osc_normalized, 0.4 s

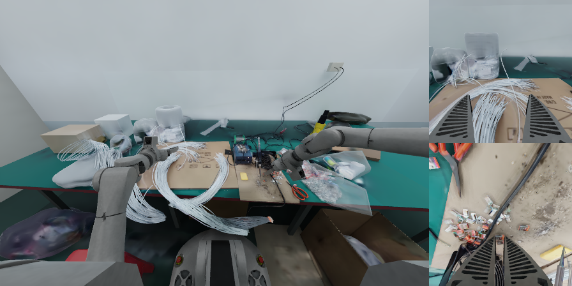R 440 -302 26, 43 24 -87, -49 87 1, 16. L 499 318 180, 94 1 -35, 1 -100 0, 118. Base. Camera -118 23 573, 86 1 -50, 0 -100 -1

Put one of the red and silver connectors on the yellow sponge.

[-0.036, -0.033, 0.081, -0.009, 0.008, -0.002, 0.84, 0.000, 0.000, 0.000, 0.000, 0.000, 0.000, -0.97, 0.000, 0.000, 0.000]
